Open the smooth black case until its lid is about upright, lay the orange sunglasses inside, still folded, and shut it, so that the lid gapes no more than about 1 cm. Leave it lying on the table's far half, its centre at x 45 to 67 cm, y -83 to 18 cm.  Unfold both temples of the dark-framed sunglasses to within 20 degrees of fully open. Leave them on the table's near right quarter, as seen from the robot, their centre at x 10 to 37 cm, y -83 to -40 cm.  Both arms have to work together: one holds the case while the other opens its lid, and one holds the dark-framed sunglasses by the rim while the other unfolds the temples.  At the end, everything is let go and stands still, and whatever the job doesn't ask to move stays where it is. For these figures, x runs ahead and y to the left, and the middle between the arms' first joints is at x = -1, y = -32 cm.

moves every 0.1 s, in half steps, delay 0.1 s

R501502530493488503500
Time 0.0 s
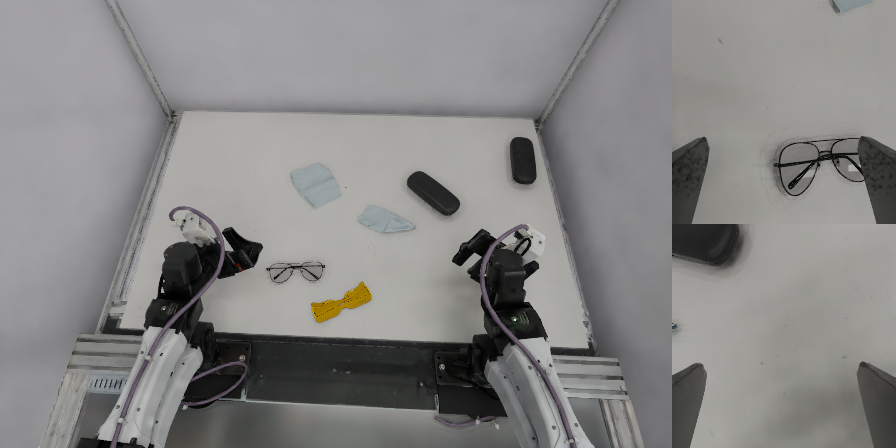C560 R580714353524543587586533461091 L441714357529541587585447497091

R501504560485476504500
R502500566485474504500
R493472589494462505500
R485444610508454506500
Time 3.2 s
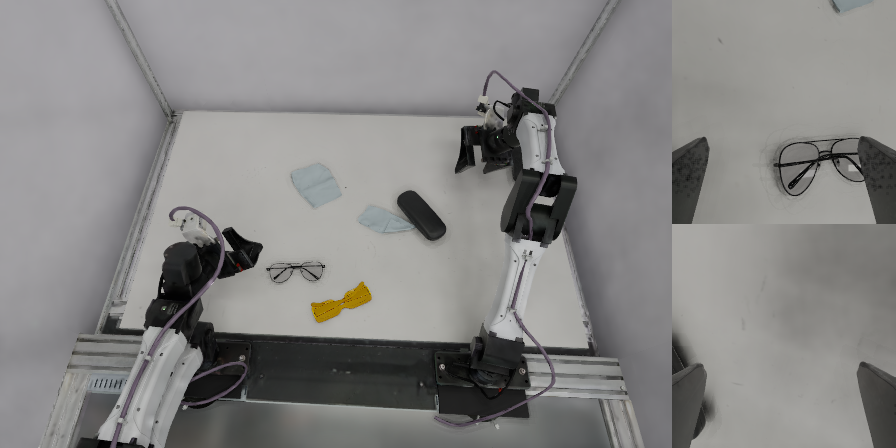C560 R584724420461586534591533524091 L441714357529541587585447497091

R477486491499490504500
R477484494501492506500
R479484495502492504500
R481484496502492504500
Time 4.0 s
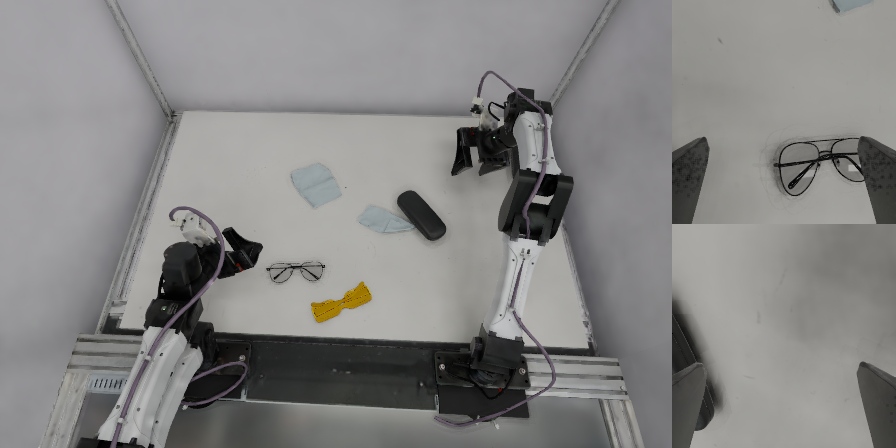C560 R581724418457586529589536528091 L441714357529541587585447497091

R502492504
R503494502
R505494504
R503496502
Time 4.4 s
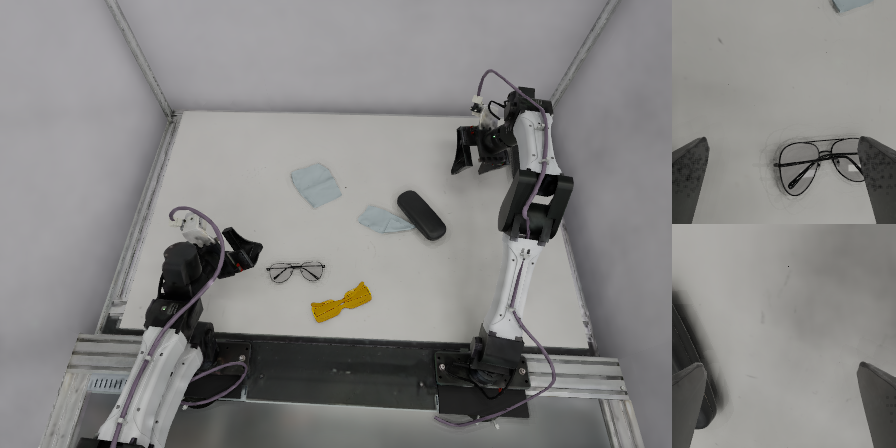C560 R580723418456585529589536528091 L441714357529541587585447497091

R503496502
R503498502
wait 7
R478498482503496492494
R454498465506490485494
R439498451507486480495
R426486456515480476500
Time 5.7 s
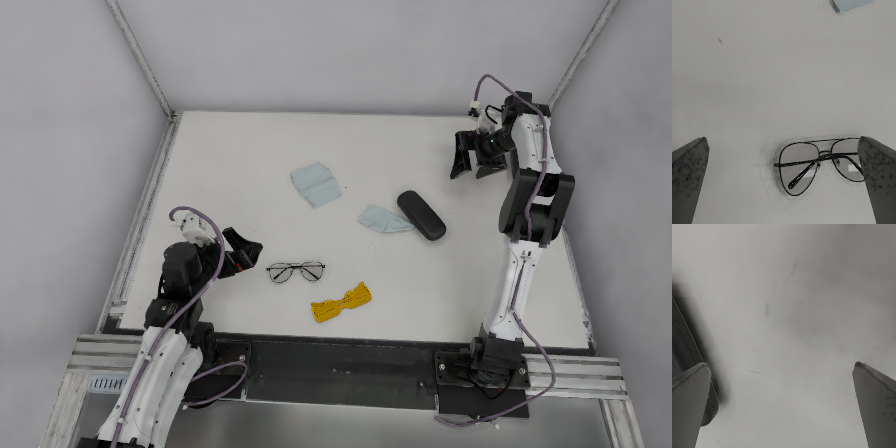C560 R578724414457586527589535529086 L441714357529541587585447497091

R426482466521480474500
R439494466519482474500
R442502461517484473500
R445506463517484473500
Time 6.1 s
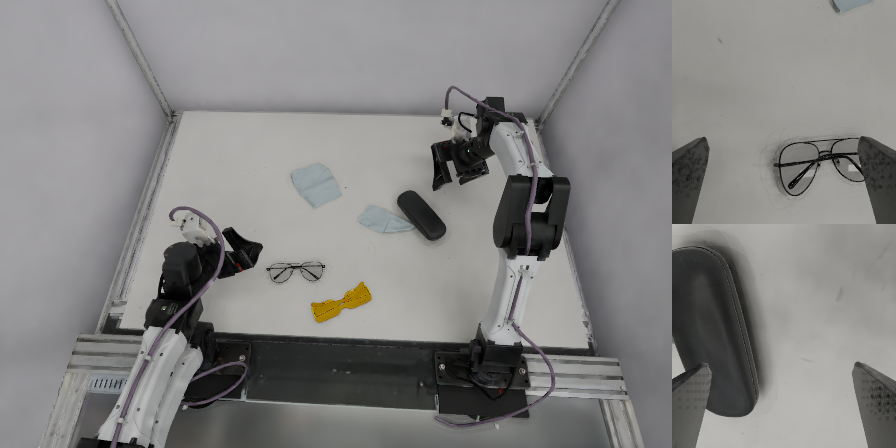C560 R565721406462588528588525541085 L441714357529541587585447497091

R448508463514486473500
R465506477512490479500
R473504483513494482494
R482508484510496483494
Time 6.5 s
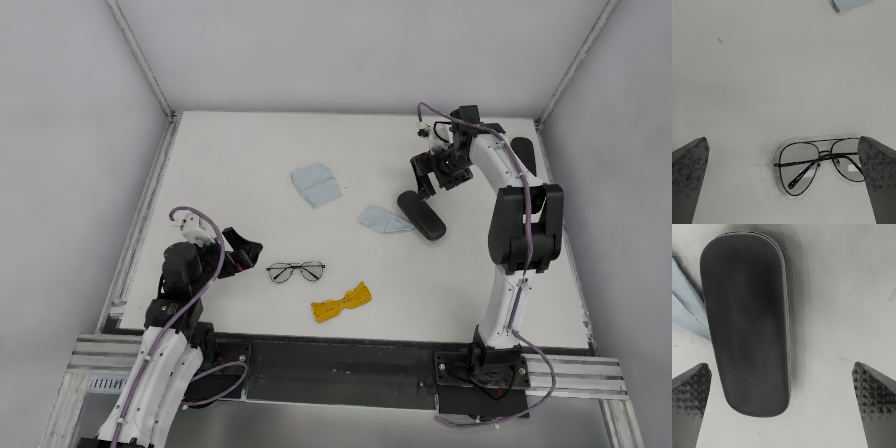C560 R556721400467590529585515550085 L441714357529541587585447497091

R482510477507496483500
R478506479508496486500
R481506482507498487500
R488506486505500489500
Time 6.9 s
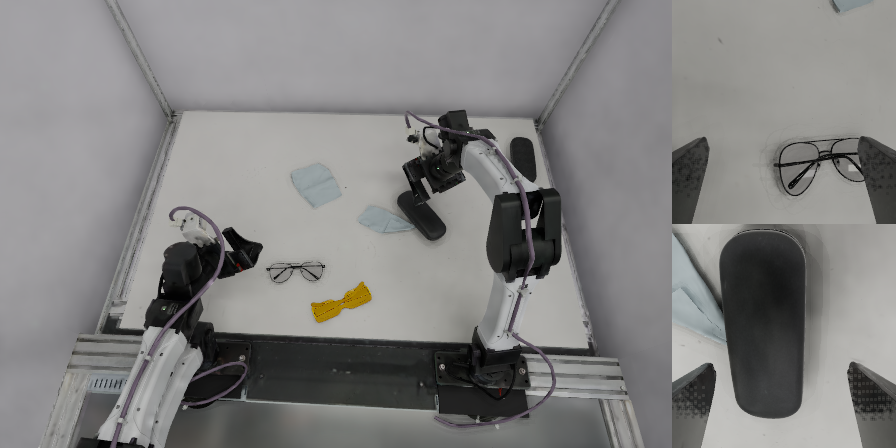C560 R551721397471591531583508555080 L441714357529541587585447497091

R489508487505500489500
R489508487504500491500
R490510483504500491500
R491508486504502491500
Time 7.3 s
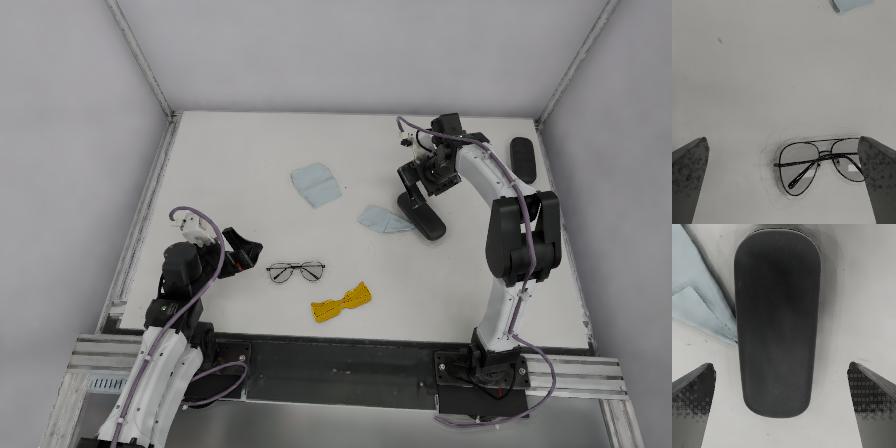C560 R549721395473591532582505557080 L441714357529541587585447497091

R495508489505502494500
R499506494504504495500
R504508495502504497500
R504508495501506496500
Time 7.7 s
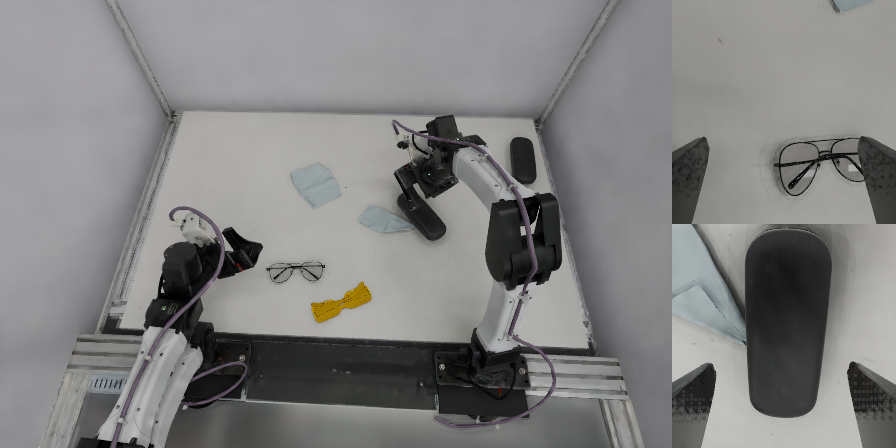C560 R548720394474591533581503558080 L441714357529541587585447497091

R504508495501506496500
R504508495501506496500
R502508494
R500504497
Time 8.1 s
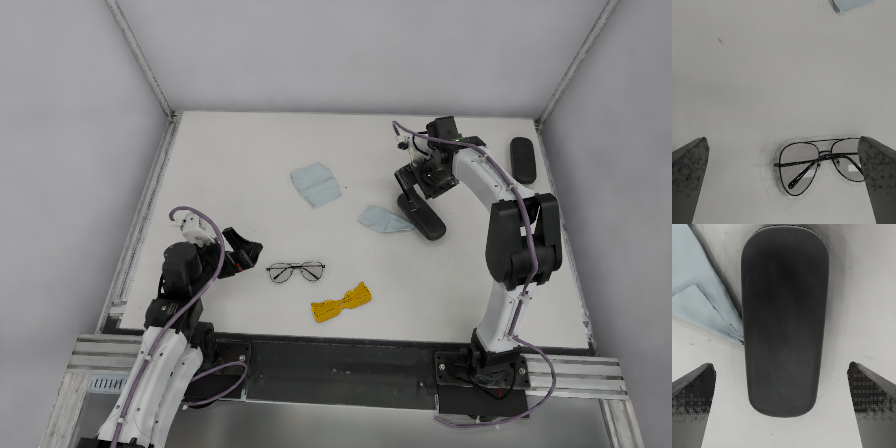C560 R548721394475591533582502557080 L441714357529541587585447497091

hold
hold
hold
hold
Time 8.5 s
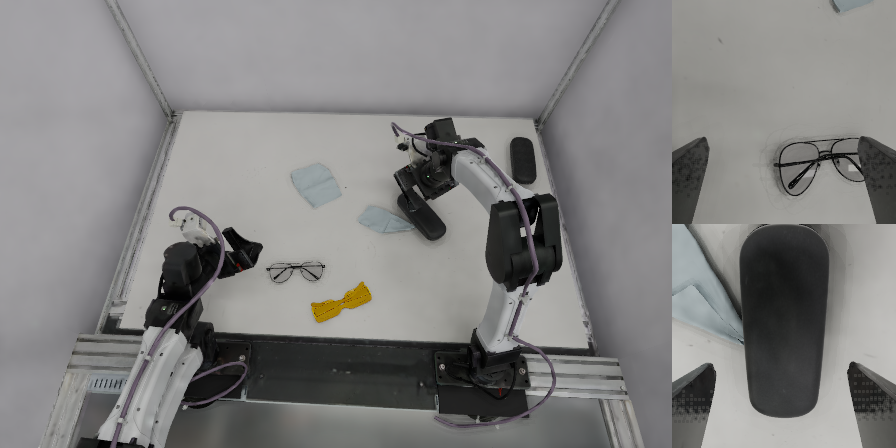C560 R548721394477591534583501556080 L441714357529541587585447497091

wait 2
R496524505
R493542513
R494556515500502500500
R493562513
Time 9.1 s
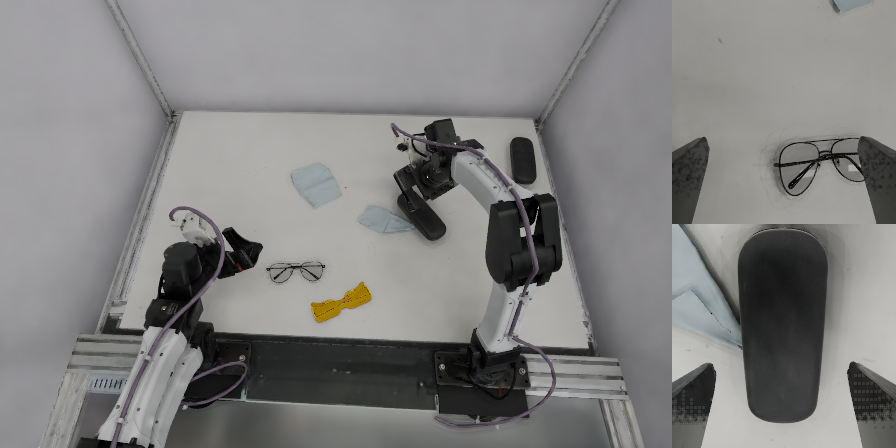C560 R548722395476590535583500556080 L441714357529541587585447497091

R496568509
R499568504494502498500
R500560503494500498500
R502554501494500498500
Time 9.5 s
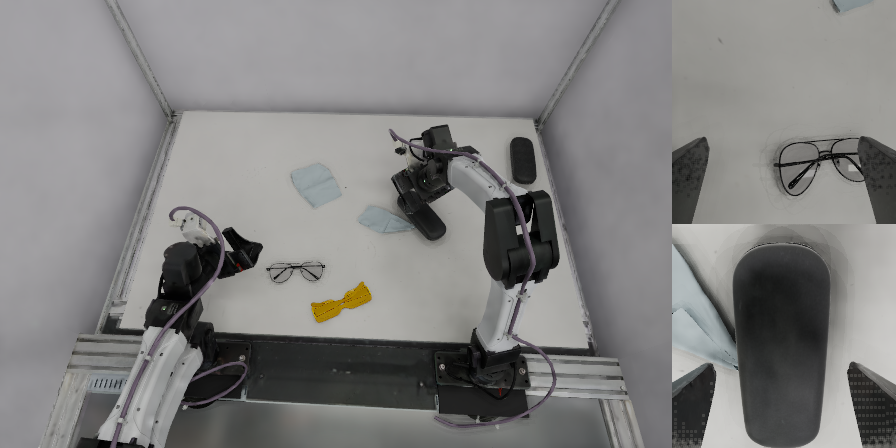C560 R547727396476590537583500555080 L441714357529541587585447497091

R500548500494500498500
R501550498493500500500
R502552497491500499500
R501552496491500499500
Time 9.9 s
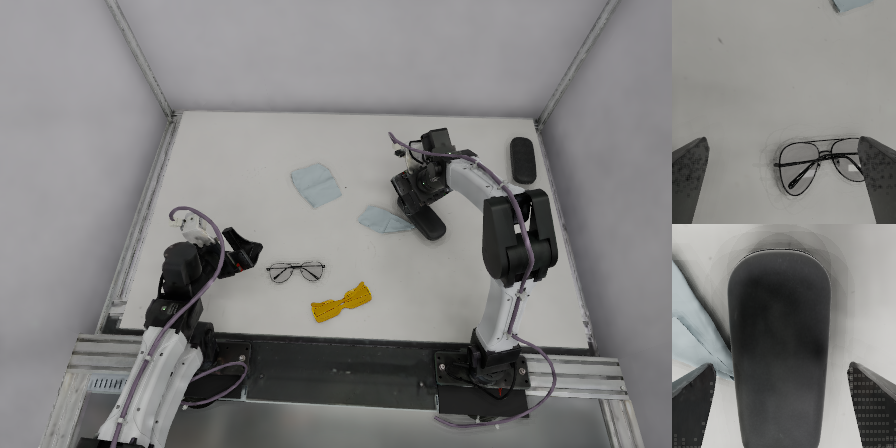C560 R547730396476590537583499555080 L441714357529541587585447497091

R501548496491500499500
R502542494491500499500
R501538496493500500500
R502536494491500499500
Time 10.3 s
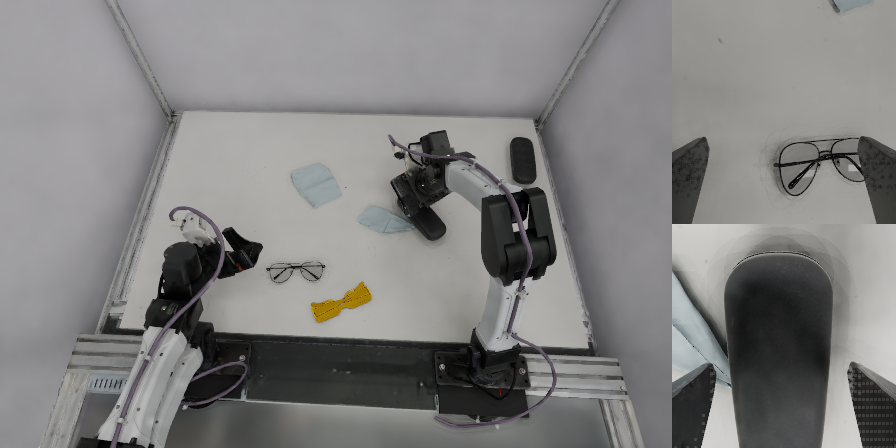C560 R547731397476590537583499555080 L441714357529541587585447497091

R502536494491500499500
R503534492491500499500
R502532494491500499460
R501520496496500499460
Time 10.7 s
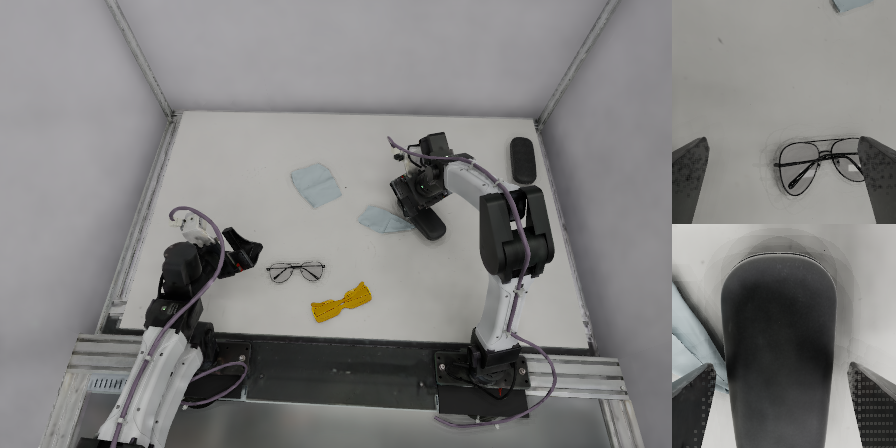C560 R547734396477590536583500555074 L441714357529541587585447497091

R501506498497500500460
R501504498500500500460
R501502498500500500460
R501504498500500500460
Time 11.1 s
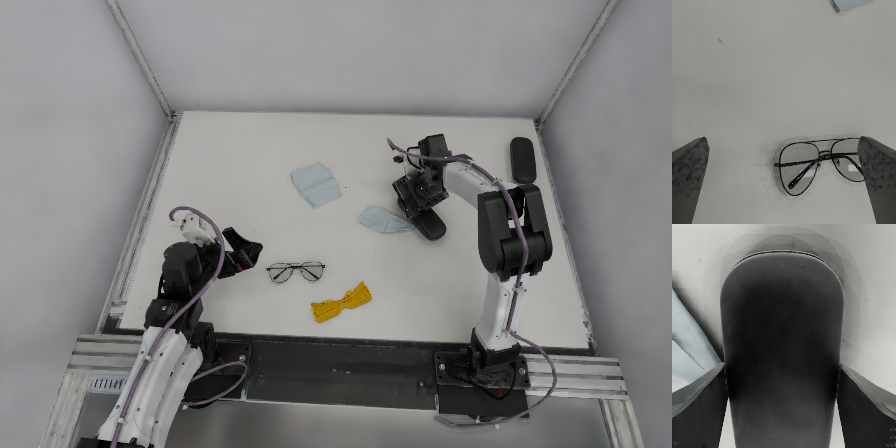C560 R547736396477591534583501555062 L441714357529541587585447497091

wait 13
R498466499
R498430499
R471418492500504500490
R445410487502508501490
R434416485504510501490
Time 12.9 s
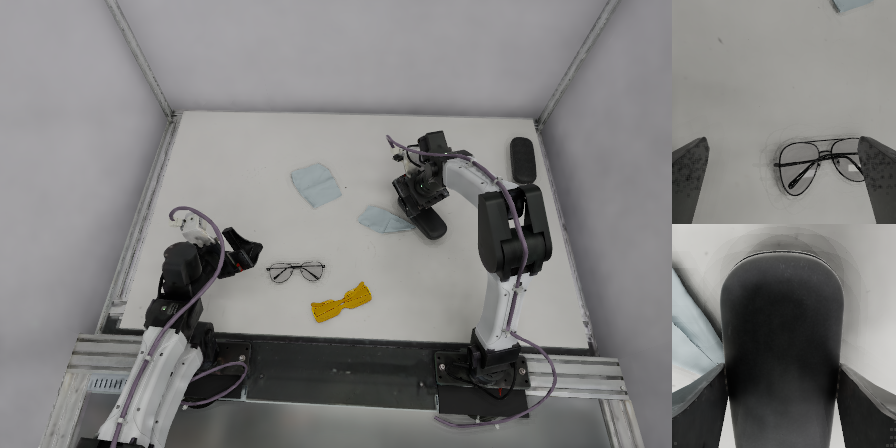C560 R547734395477592532584502555062 L441714357529541587585447497091

R424428480506512502490
R426434483507518500490
R423440487509520501490
R417442489510522503490
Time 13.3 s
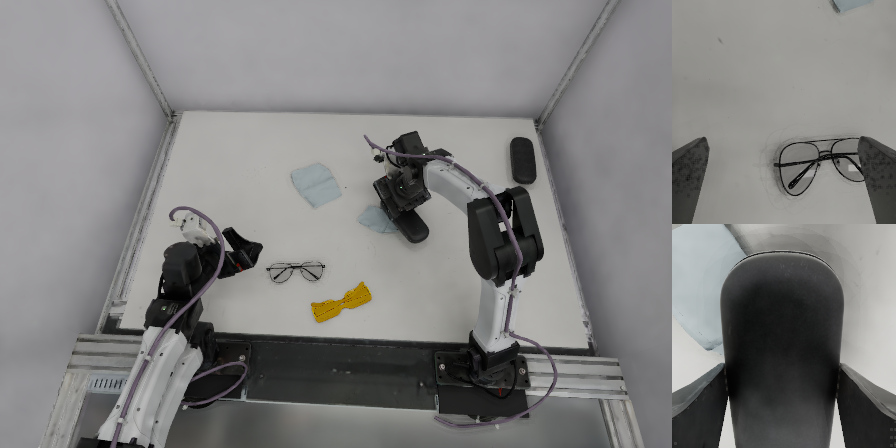C560 R533730390479593531585502553062 L441714357529541587585447497091

R414446490510522503490
R418450490509524501490
R418456490509524501490
R418466490507524500490
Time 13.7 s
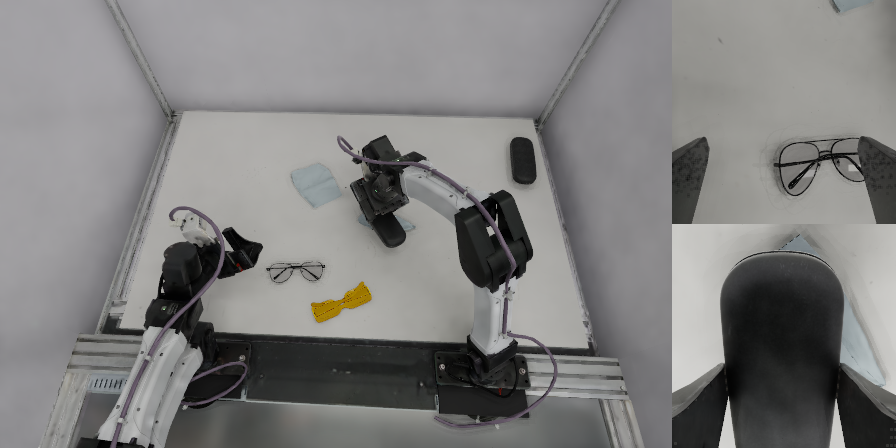C560 R519726387480592534588502547062 L441714357529541587585447497091

R421478487503524500490
R422482486501524498490
R422480486502524497490
R422476486504524498490
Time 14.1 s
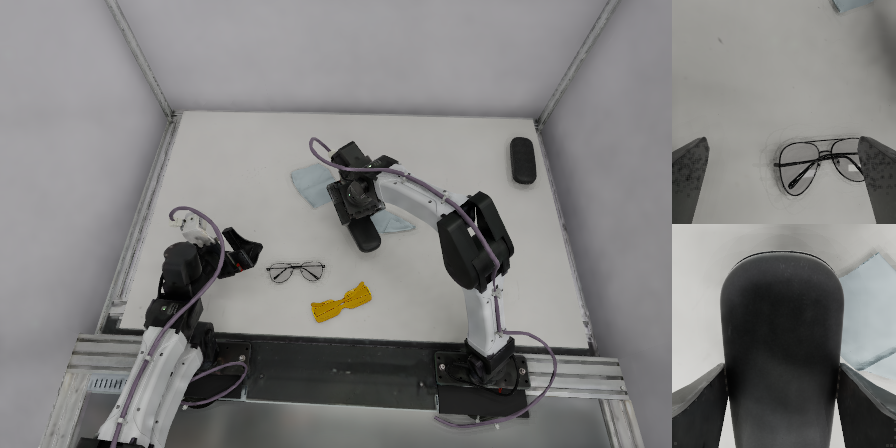C560 R505726383482592536591502541062 L441714357529541587585447497091

R451476492504520498490
R469496495504516498490
R489512502502516497490
R491520506505514496490
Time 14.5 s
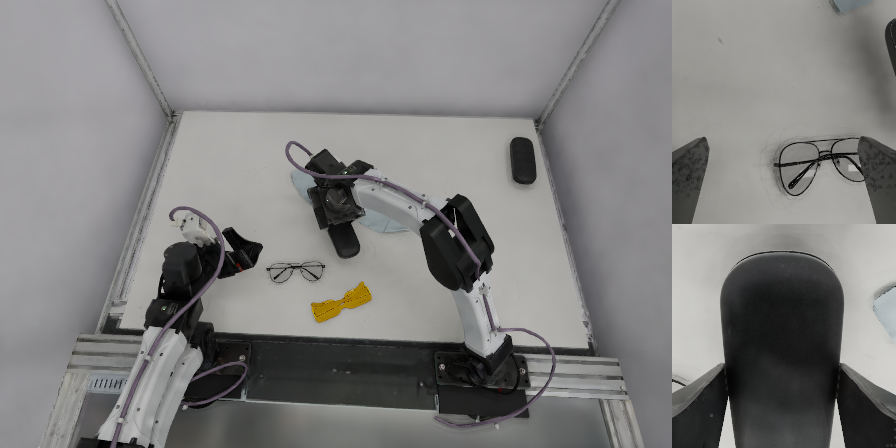C560 R495726380483591537593502536063 L441714357529541587585447497091

R490526507505510496490
R491520509507506500490
R496514509507504500490
R502514511507504500490
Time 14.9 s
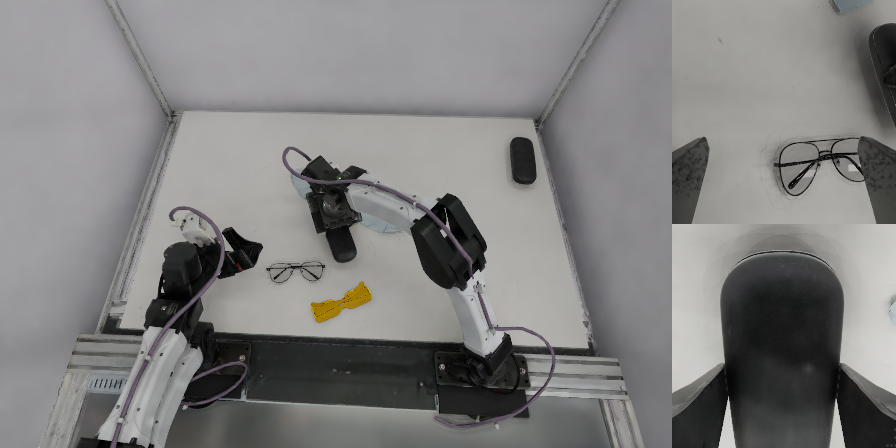C560 R494731380487592537595501532063 L441714357529541587585447497091

R501510513507502500490
R501508513506502499490
R502510511506502499490
R503510510507502497490
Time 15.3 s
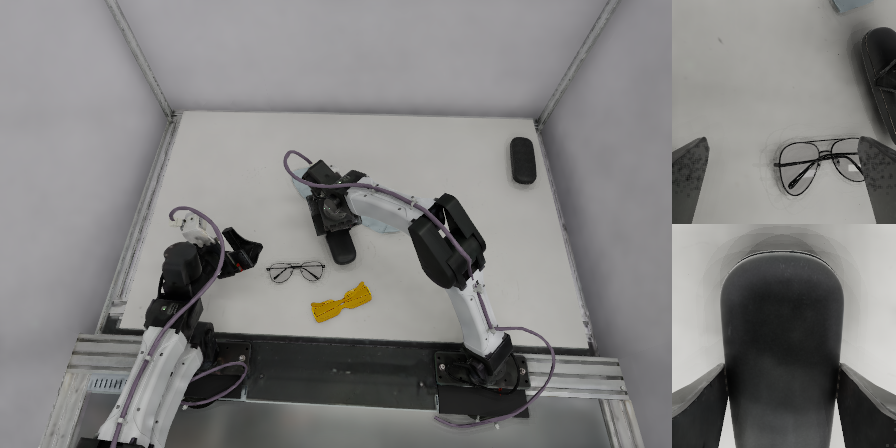C560 R494734380486592537595501532063 L441714357529541587585447497091

R505508511507502497490
R503504510506502499490
R503500510506502499490
R503500510506502499490
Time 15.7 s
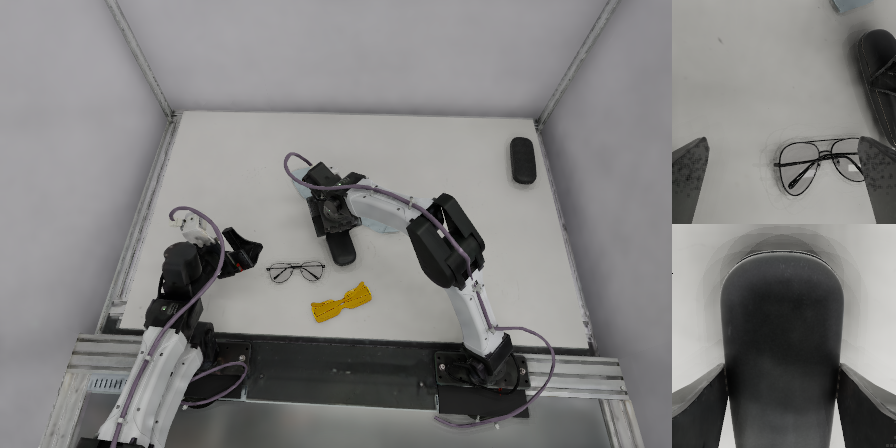C560 R494735380486592537595501532063 L441714357529541587585447497091

R503500510506502499490
R503500510506502499490
R503500510506502499490
R503500510
R503500510
R503500510
R503500510
R503500510
R503500510
R503500510
R503500510504502498520
R503500510504502498520
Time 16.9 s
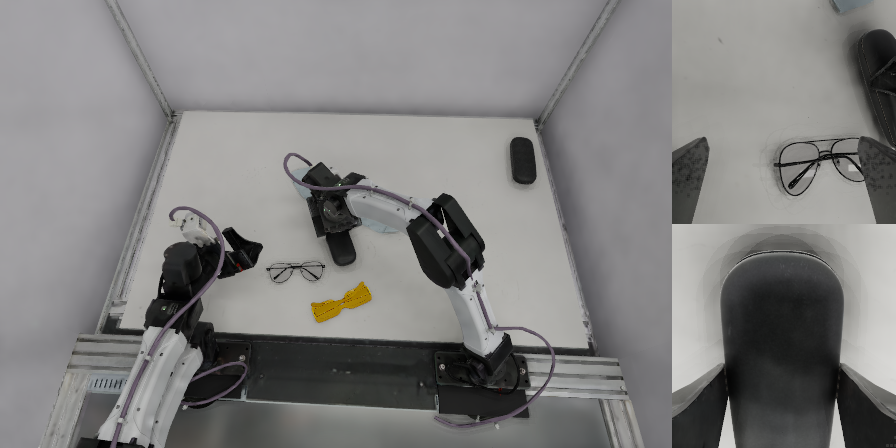C560 R494735380486592538595501532063 L441714357529541587585447497091

R503500510504502498519
R505500504
R506500499
R507500497
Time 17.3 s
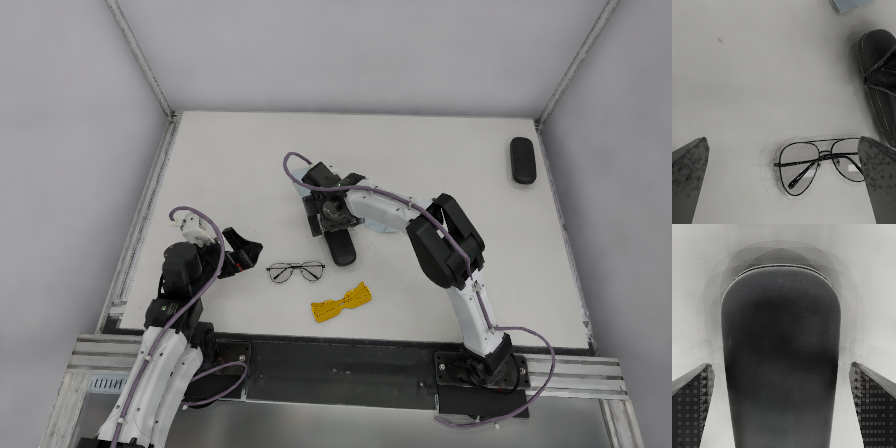C560 R493735382486591540595500531081 L441714357529541587585447497091

R505500496
R505470496
R505438496
R503426500
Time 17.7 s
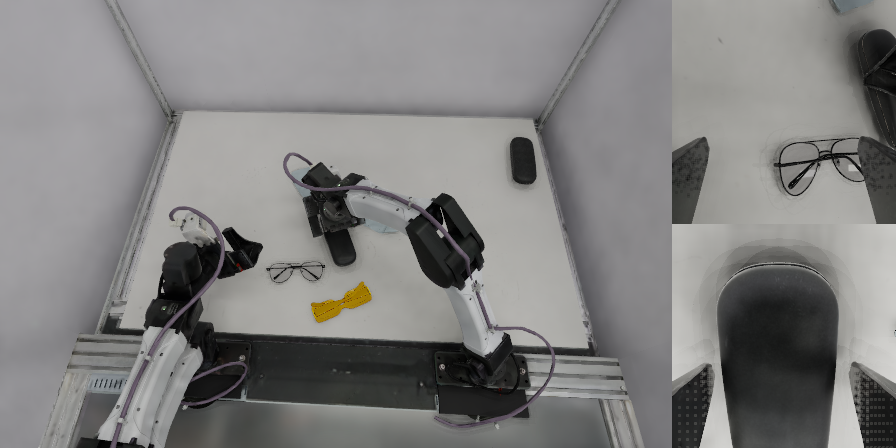C560 R494736381488591539595499531081 L441714357529541587585447497091

R514416498510492507500
R533420489519482511500
R554436477528472515500
R552436483538464522500
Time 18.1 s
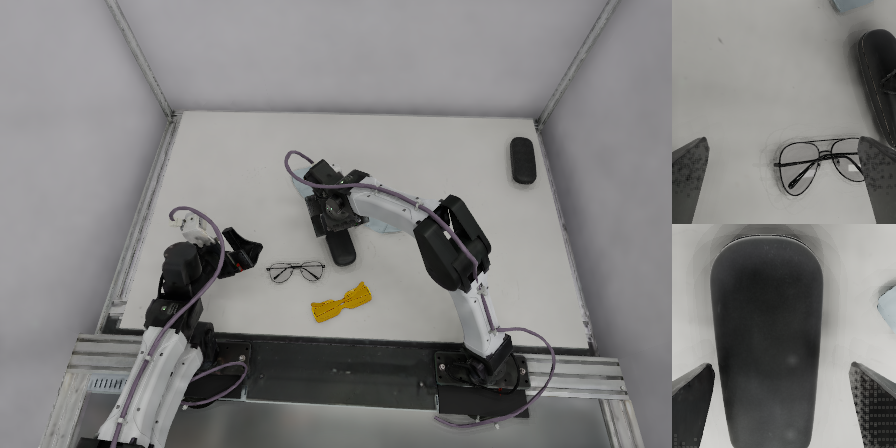C560 R498731378488591539594498534081 L441714357529541587585447497091

R544442497545460530500
R534448507548458532500
R529452508549454535500
R526450509550452536500
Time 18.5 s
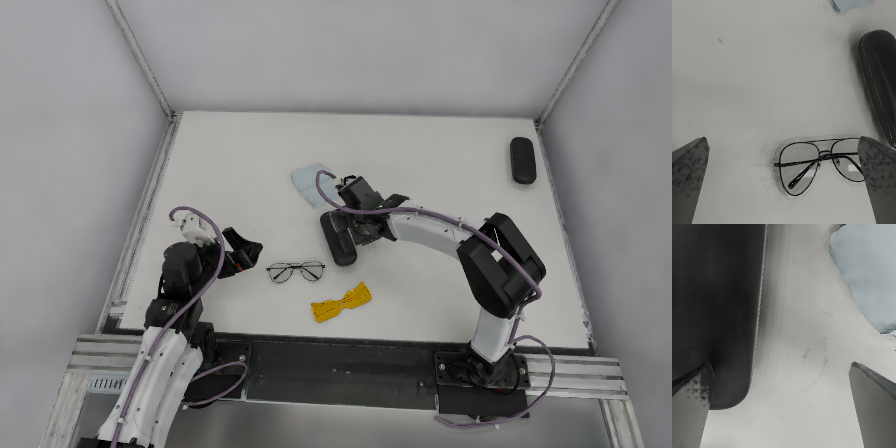C560 R510729371476585548588499547081 L441714357529541587585447497091

R516446512546454535500 L527502510494498508500
R508444513544458534500 L555504520488494516500
R499444514540460534500 L578502532486492522500
R491450513535466527500 L550476541498482516500
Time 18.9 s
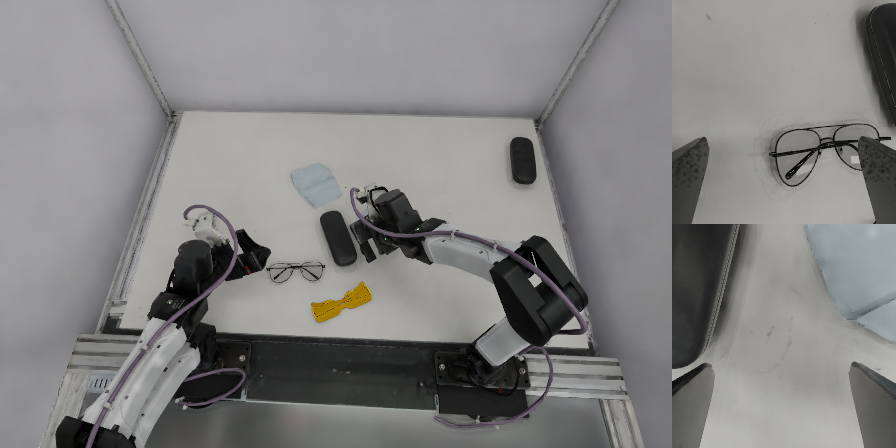C560 R518729369460574554581501559081 L448720355531551581588453496091

R497452508533468526500 L537454561508470513500
R499452504532468528500 L541450566511466513500
R511454498532466528500 L569450565506472516500
R503454502530470524500 L556462553503478512500
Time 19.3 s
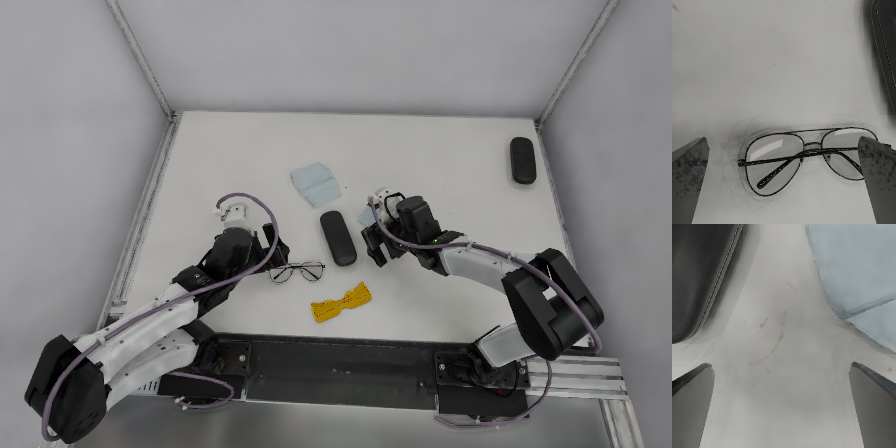C560 R522728368448566555574503567081 L457720359521559578594465502091

R500452500531468525500 L549472548501474513495
R500454497532466528500 L547470544499474512495
R511458491532464528500 L567474548493474517500
R505456496530470524500 L553484533492480514500
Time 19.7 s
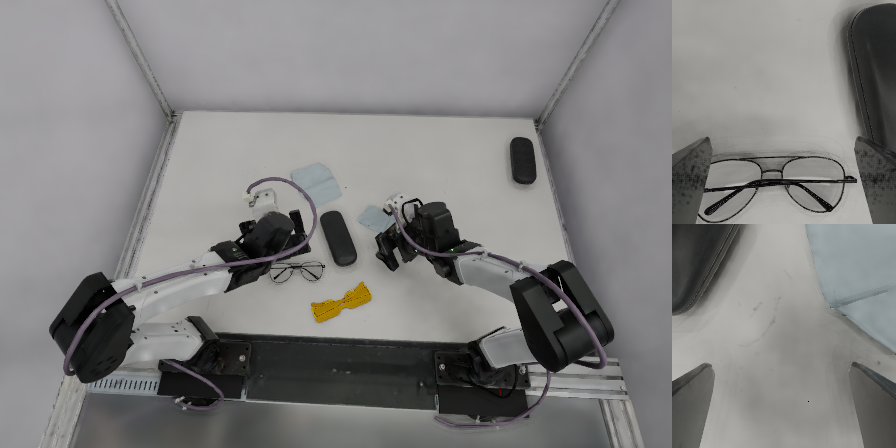C560 R527728367439557554569505573081 L468719366510564576596474509087

R502452494531466525500 L545490527490478517500
R501450491533464526500 L542492523488478521500
R515454486533462529500 L562490530484476526500
R508456489530468524500 L545494520488482521500
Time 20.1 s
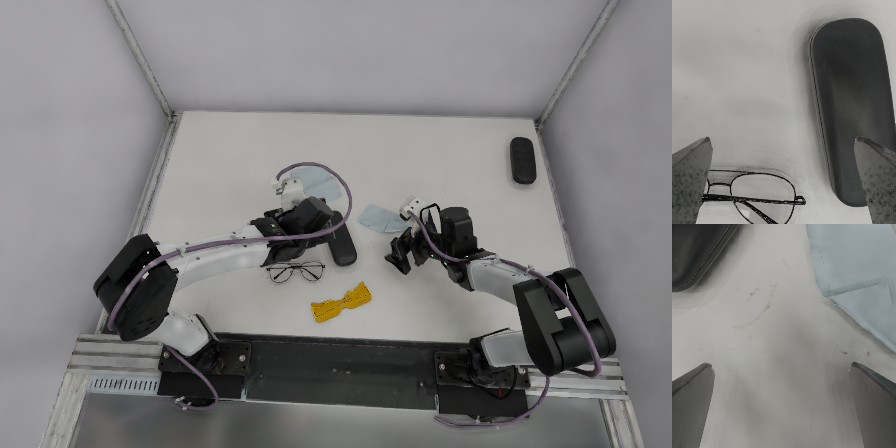C560 R530727365431550552563506577081 L478719370502569573597481515087

R502456487530464524500 L532498513486480522500
R499456484530464524500 L519496508485480524500
R504464484528464523500 L530490517485482524500
R507472480523468519500 L529494514488484521500
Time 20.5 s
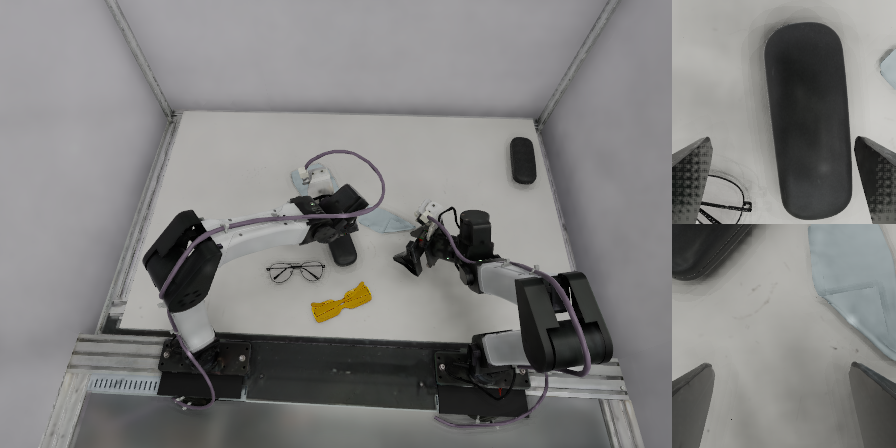C560 R535725364422537550555506583081 L491719375491574566597491523087

R500474480522470518500 L513496502489486522500
R493474483519474514500 L494494495492488519500
R498476482519474514500 L485490494497490515500
R503478482519474514500 L477488494501494513500
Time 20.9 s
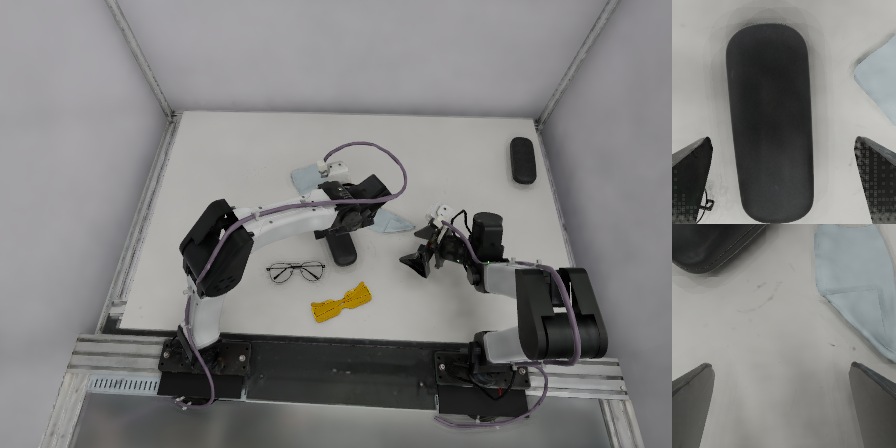C560 R537724363416530545549506587081 L497720377485578561596498527087

R508480481519476514500 L481486496503494510500
R507480480518476516500 L484484501504496508500
R504480478518474516500 L487484501504496508500
R504480478518474516500 L489484502504496505500
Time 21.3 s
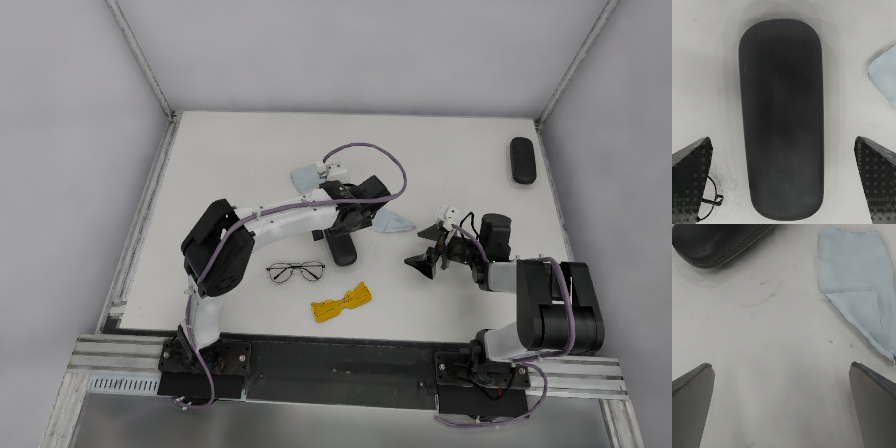C560 R540723362413525542545505589081 L495720376482578560596501529087

R504480478517476514500 L493486503
R498478482516478512500 L496494502
R493478485513482509500 L497496500
R492480487511484508500
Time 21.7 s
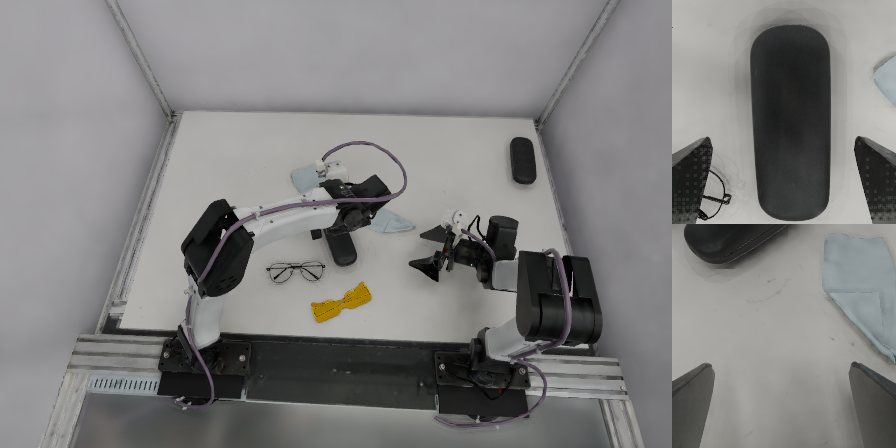C560 R541723361410520539540503591081 L494719377479577560595503530087

R493482490510488507500
R494482491508488506500
R494482491508490506500 L504498501
R496484492506490505500
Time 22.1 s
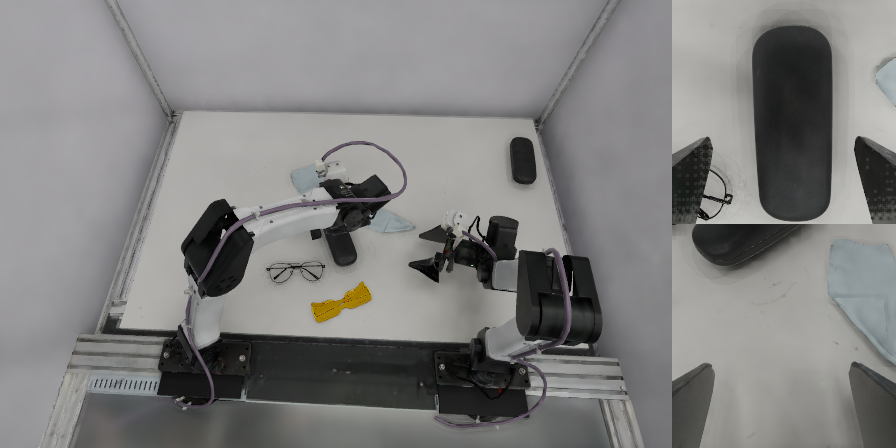C560 R541723360409519537538503592081 L494719377479577560595503530087

R496486495504492505500
R498488499503496502500
R498490503
R501492506
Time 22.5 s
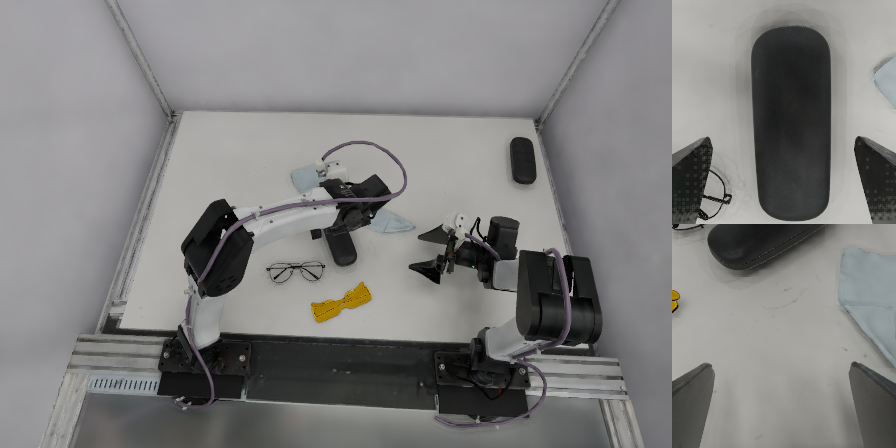C560 R540722359407516534535502594081 L494719377479577561595502530087

R501494506
R501494506
hold
hold
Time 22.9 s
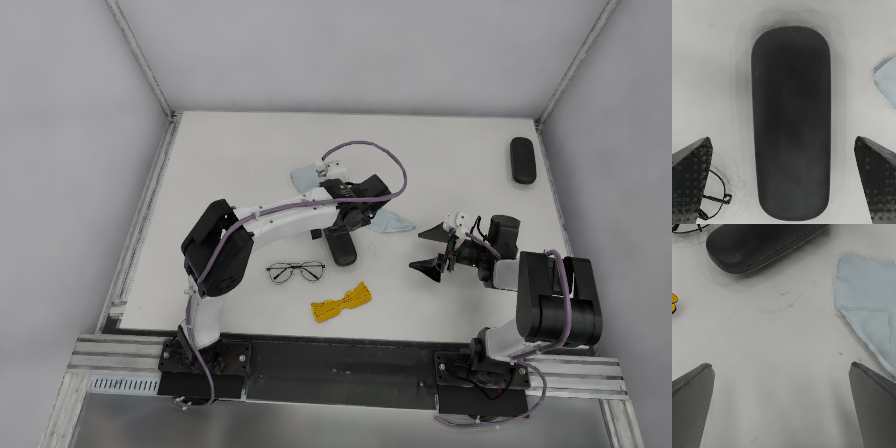C560 R540721359407515534534500594081 L494719377479577561595502530087

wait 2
L506524495500498500500
L511544491
L513558489500496500500
L505572489498496503500
L491576491497496508500
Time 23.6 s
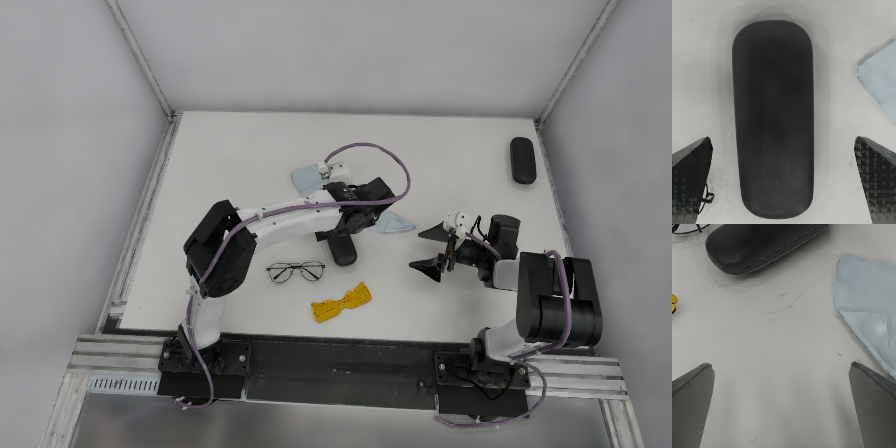C560 R540720359407515534534500594081 L497720376481576562595499530087

L483570493497496508500
L482558494497496508500
L484550496498498506500
L485546494498498506500
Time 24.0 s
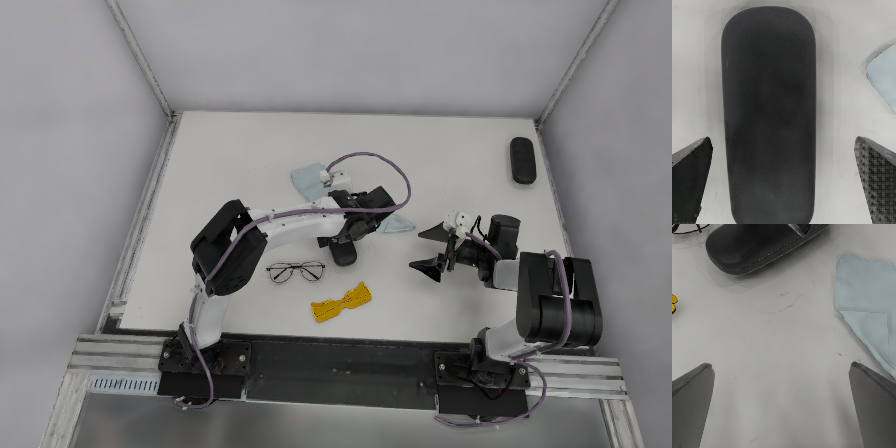C560 R540720359407515534535500594081 L498726376481577561595499531087

L482548494497498508500
L480550493496498509500
L480550493496498509500
L479546492496498509500
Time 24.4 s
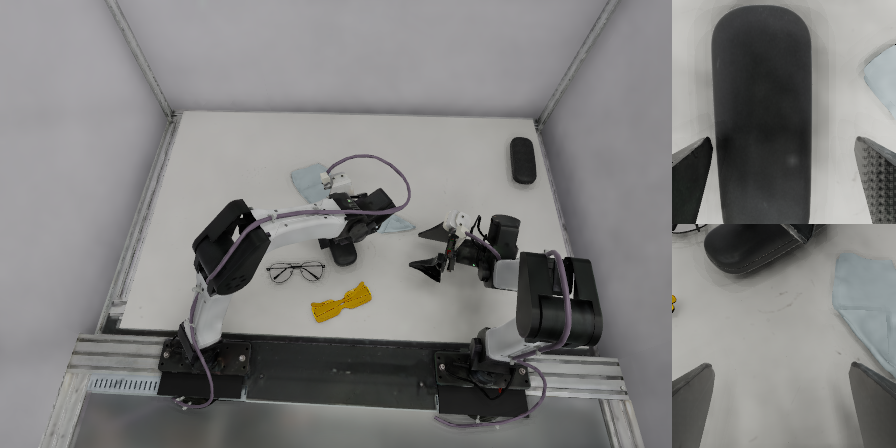C560 R541721359407516534535501594081 L499729376481576562595497532087

L477540491496498509500
L477534491496498509500
L477532491496498509500
L477532491496500509500
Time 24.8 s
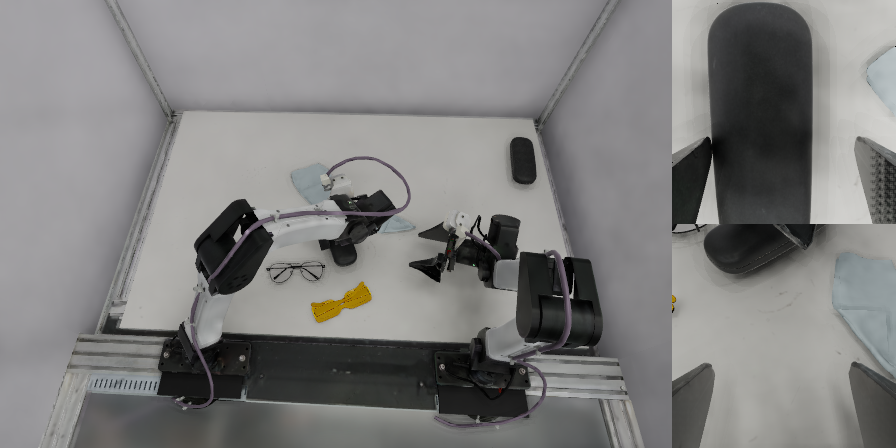C560 R541721359407516534535501594081 L499730376481576562595497532087

L477534491496500509500
L479530492496500509500
L488518496497500508460
L494506501499500504460
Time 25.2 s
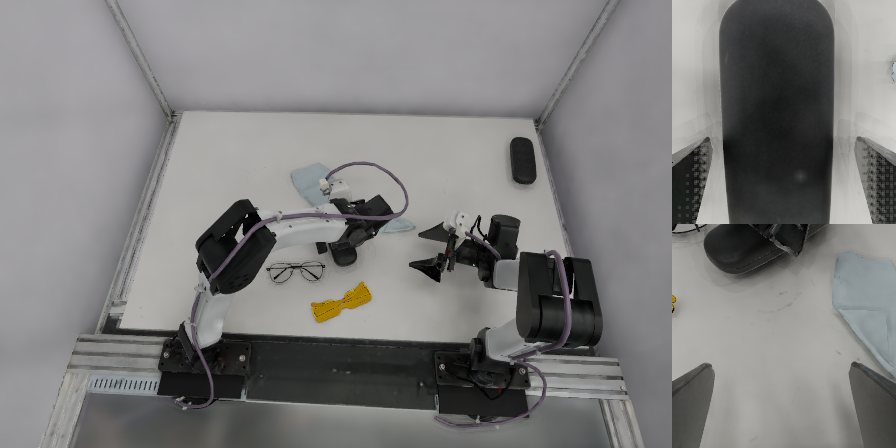C560 R541721359407516534535501594081 L496734375479577560595501532082

L497498500502500501460
L499494502502500501460
L499494502502500501460
L499494502502500501460
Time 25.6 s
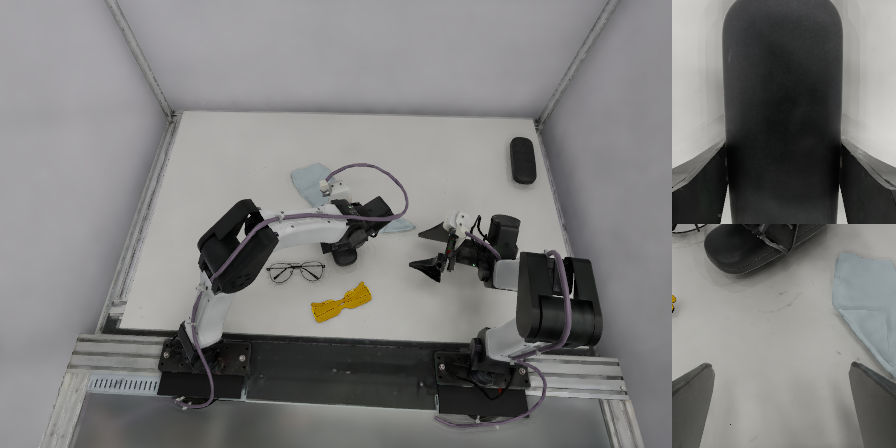C560 R541721359407516534535501594081 L496735375478577560595502532062

L499494502
L499494502
L499496502
L499496502
L499496502
hold
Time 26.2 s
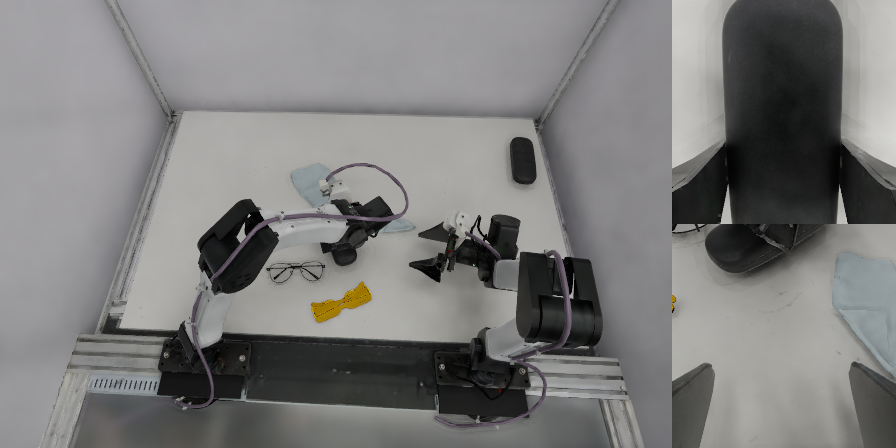C560 R541721359407516534535501594081 L496734375478576560595502532062

hold
hold
L503458500
L503420500500504497490
L511408498500520497490
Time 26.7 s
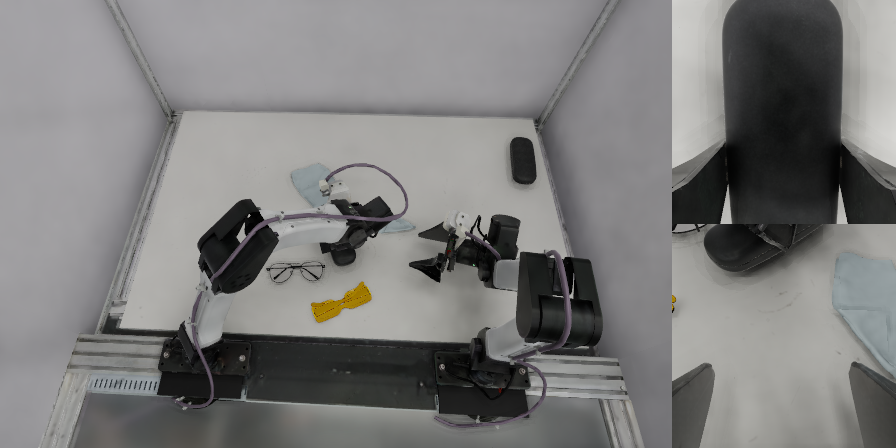C560 R541721359407516534535501594081 L495734375477576560595503532062

L522404501502536494490
L525424496503550492490
L529448494500556493490
L531476491497562493490
